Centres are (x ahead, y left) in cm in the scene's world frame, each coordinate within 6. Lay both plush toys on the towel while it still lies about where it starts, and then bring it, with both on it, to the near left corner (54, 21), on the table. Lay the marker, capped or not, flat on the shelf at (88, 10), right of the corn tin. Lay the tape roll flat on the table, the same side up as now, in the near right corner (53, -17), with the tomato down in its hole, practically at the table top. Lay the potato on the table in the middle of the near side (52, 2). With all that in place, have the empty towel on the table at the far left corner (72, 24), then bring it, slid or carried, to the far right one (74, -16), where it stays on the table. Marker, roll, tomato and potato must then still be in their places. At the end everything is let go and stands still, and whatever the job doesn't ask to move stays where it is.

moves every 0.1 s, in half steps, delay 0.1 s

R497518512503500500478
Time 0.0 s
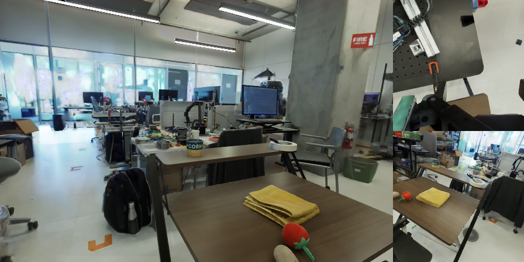C509 R562493290495595468404486475089e643388230

R493534525504502499478
R488570551510504497481
R485600571515504496492
R482626590518504494500
R479640600517506493500
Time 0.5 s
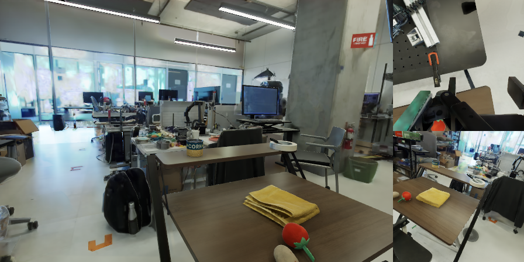C509 R560504298494597474404488476068e638388238

R477646604517506493500
R474648606517508493500
R468648608518508494500
R464646609518508494500
R459644610518510494500
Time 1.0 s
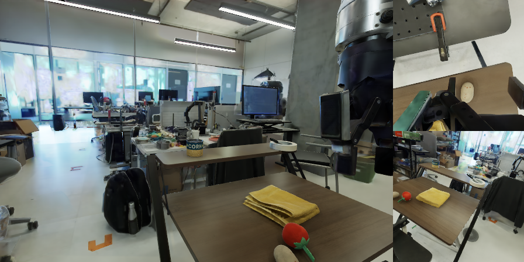C509 R558532317498599488403495478068e623392262

R458646611516510495500
R461636606515510496500
R465628601515510496500
R468600581513508498500
R471572561512506499500
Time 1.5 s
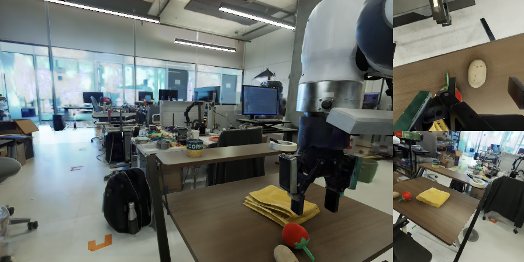C509 R554555333500600497402499482068e612401281

R474540539507504500500
R480516527506502501500
R484500519
R489496516
R492496513
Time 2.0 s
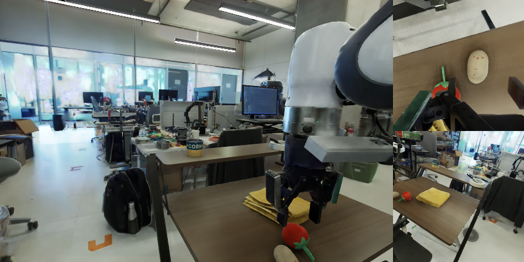C509 R552559335500600498402499482068e608406287

R494496512
R494498509
R498498507
hold
hold
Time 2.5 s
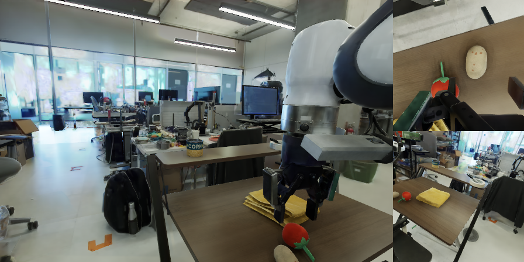C509 R551559337500600500401500483068e607406287

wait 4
R499522498
R496544498500502500500
R494572499499504498500
R492594499
R488604501500506500500
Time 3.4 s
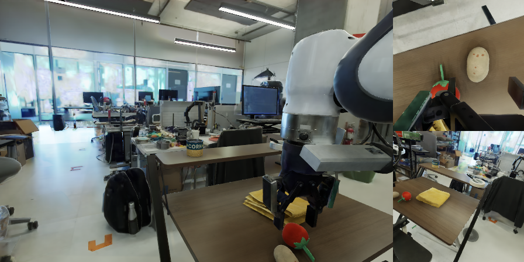C509 R551567336500600500401500484068e603412290

R488608504
R489588506
R492568506
R493546508
R493530508
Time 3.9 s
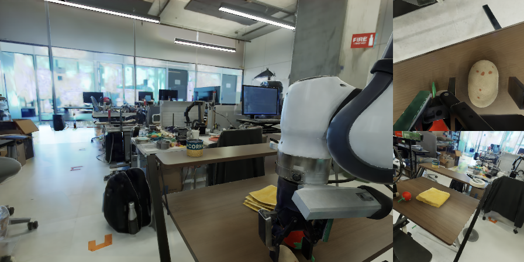C509 R551581336500600500401500486068e597420295

R495516506
R495508504
R497502502
hold
R498500501500502500460
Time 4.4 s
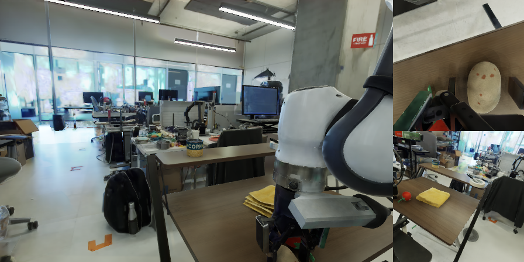C509 R550583336500600500401500486067e596423297

R500500503500502500460
R500500503500502500460
R500500500499500498460
R500500500499500498460
R500502500499500498466
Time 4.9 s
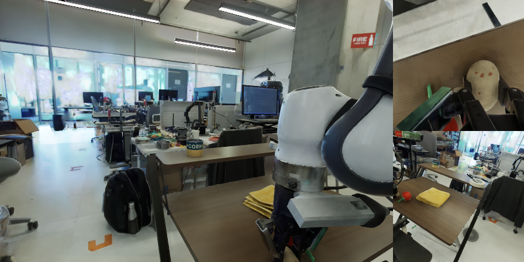C509 R550583337500600500401500487030e596423296

R502480499499500498470
R503456500499500498470
R506420505499500498470
R510388510
R514384509
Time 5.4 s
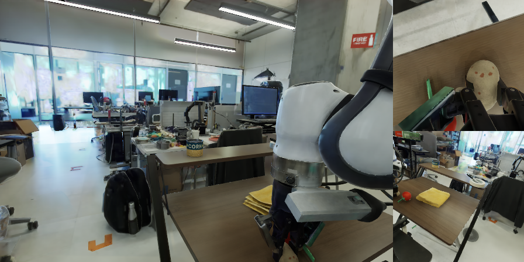C509 R549578339500600501401500487030e597420295

R518394501
R522428489
R521458482
R518478477494498502490
R516486478494498502490
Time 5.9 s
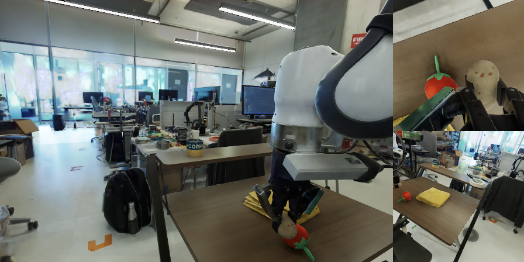C509 R549567342501600502401501488030e602413291

R513488480494498502490
R511486484
R510484487
R508486491
R505490494
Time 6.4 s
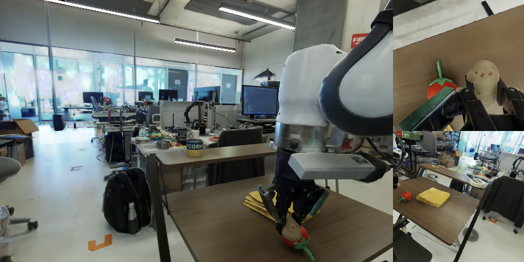C509 R551566340500600500401500487030e603411290

R502494496
hold
hold
R498506501
R498506504
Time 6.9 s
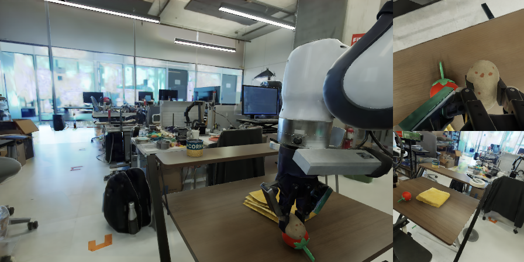C509 R551565339500600500401500487030e605411290

R498506504
R498506504
R498504504
R498504504
R498504504
R507506522500508500490
R515506544500516500490
R532506583502530499490
R544506617502542499490
R554508644502552499490
R558510659500560500490
